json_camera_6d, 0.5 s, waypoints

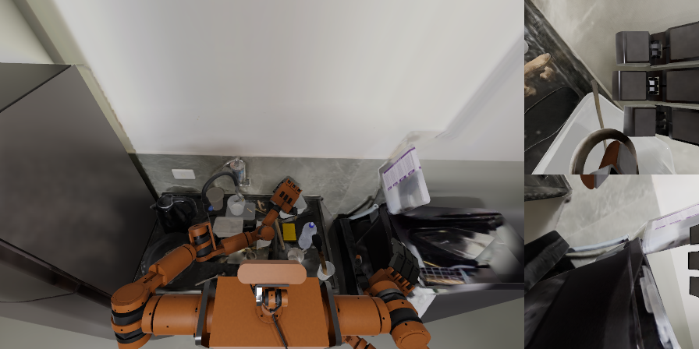R 492 380 951, 0 -17 99, -100 0 0, 114, tips -129 -30 147, -227 -163 110, -205 -195 107, -176 -221 96. L 146 156 1287, -26 38 89, -19 -92 34, 10, tips -135 68 121, -115 86 112, -83 104 112, -59 127 101. Camera 1258, 3 -68 -74
{"right": {"position": [0.492, 0.380, 0.951], "rotation": [0.002, 0.986, 0.168, -1.000, 0.003, -0.004], "gripper": 0.114, "thumb": [-0.129, -0.030, 0.147], "index": [-0.227, -0.163, 0.110], "middle": [-0.205, -0.195, 0.107], "ring": [-0.176, -0.221, 0.096]}, "left": {"position": [0.146, 0.156, 1.287], "rotation": [-0.947, 0.085, -0.309, -0.193, -0.922, 0.336], "gripper": 0.010, "thumb": [-0.135, 0.068, 0.121], "index": [-0.115, 0.086, 0.112], "middle": [-0.083, 0.104, 0.112], "ring": [-0.059, 0.127, 0.101]}}

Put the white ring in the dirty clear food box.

{"right": {"position": [0.492, 0.380, 0.951], "rotation": [0.002, 0.986, 0.168, -1.000, 0.002, -0.003], "gripper": 0.114, "thumb": [-0.129, -0.030, 0.147], "index": [-0.227, -0.163, 0.110], "middle": [-0.204, -0.195, 0.108], "ring": [-0.175, -0.220, 0.096]}, "left": {"position": [0.146, 0.167, 1.301], "rotation": [-0.946, 0.081, -0.314, -0.189, -0.924, 0.332], "gripper": 0.009, "thumb": [-0.136, 0.067, 0.121], "index": [-0.115, 0.086, 0.113], "middle": [-0.083, 0.104, 0.113], "ring": [-0.059, 0.127, 0.101]}}
